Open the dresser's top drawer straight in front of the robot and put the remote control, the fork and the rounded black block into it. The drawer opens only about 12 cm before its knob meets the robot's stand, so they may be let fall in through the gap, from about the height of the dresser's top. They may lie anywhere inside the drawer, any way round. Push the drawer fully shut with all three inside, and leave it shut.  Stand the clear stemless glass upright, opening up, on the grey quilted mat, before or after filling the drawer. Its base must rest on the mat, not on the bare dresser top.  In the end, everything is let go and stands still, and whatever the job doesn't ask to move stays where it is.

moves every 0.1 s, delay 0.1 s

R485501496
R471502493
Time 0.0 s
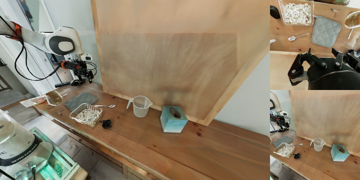C534 R408593394500600502404499529088e361495285

R465502491
R456501488
R452499485
R449499483501502500500
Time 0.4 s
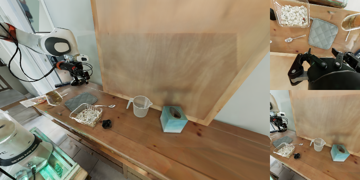C534 R399595393500600501404500527088e360496283

R459498485
R459498484
R457499483
R452500482500502501500
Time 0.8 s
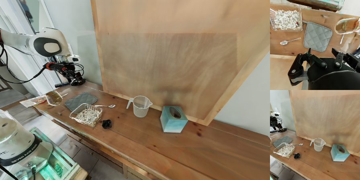C534 R387595390501600501404500528088e357497277

R460499483
R459499483
R458499483
R453499482500502501500
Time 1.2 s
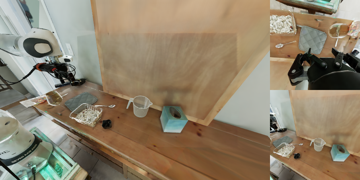C534 R374596387500600501404500528088e355499272

R461499483
R460499483
R460499483500501500500
R459499483
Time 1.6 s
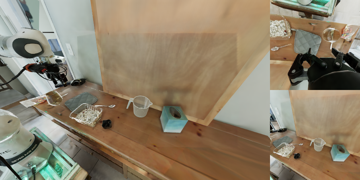C534 R362597384500600501404500527088e354500267

R462499484
R474498487
R479498488
R482498489
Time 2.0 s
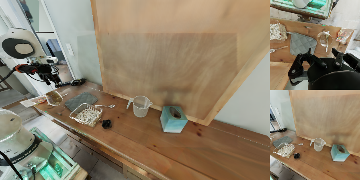C534 R353598382501600501404500527088e353501265

R481499489499502501500
R482498489
R484498490
R486498491
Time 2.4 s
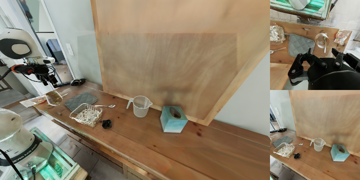C534 R349598381500600500404500527088e353502264

R486497491
R486497491
R487497491
R490497492
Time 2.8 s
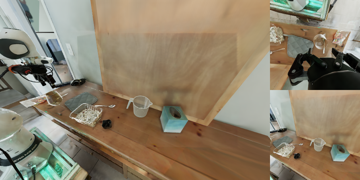C534 R346598380500600500404500527088e353502264

R493497492
R495497493
R496497493
R496497493
R496497493
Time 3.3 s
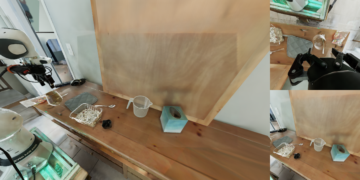C534 R345598380500600500404500527088e353502263

R497497494
R498498495
R499499497
hold
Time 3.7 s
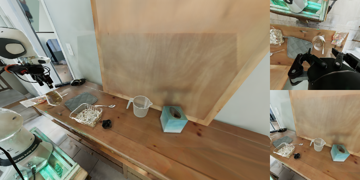C534 R344598378500600500404500528088e353503261

hold
hold
hold
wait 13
R500499502
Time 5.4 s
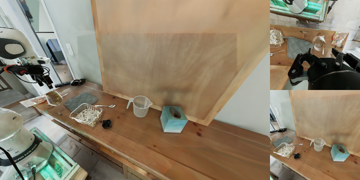C534 R344598378500600499404500529088e353503262

R500499502
R499511502
R498524502
R498533502
R499539500
R500529499
R500526499
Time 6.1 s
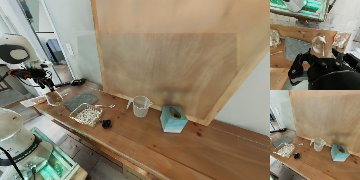C534 R344606378500600499404500528088e353501265

R500522500
R500521500
R501517499
R501516499
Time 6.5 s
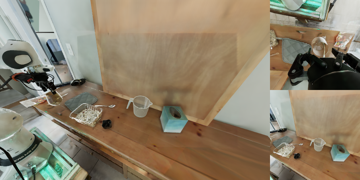C534 R343611378499600498404500528088e353500268

R501514499
R500514499
R500514499
R500514499
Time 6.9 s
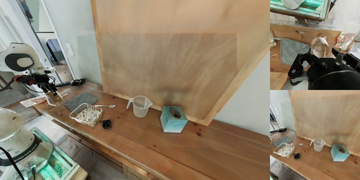C534 R344614378499600498404500528088e354499270

R501514499
R501511499
R501508499
R501505499
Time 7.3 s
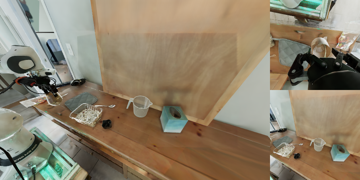C534 R343617378499600498404500528088e354499272

R501504499
R501503498
R501502498
hold
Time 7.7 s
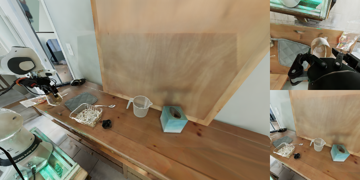C534 R344619378500600499404500528088e354499272

hold
R500498499
R500498499
R500498499
hold
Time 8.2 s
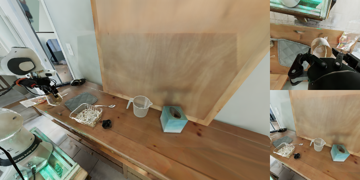C534 R344619378500600500404500528088e354499272

hold
hold
R500500500500500500460
R500500500499500500460
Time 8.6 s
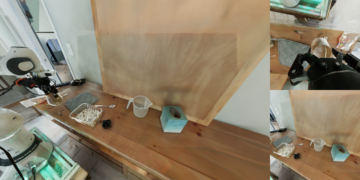C534 R344618378500600500404500528087e353499271

R500500500499500500460
R500500500499500500460
R500500500499500500460
R500500500499500500460
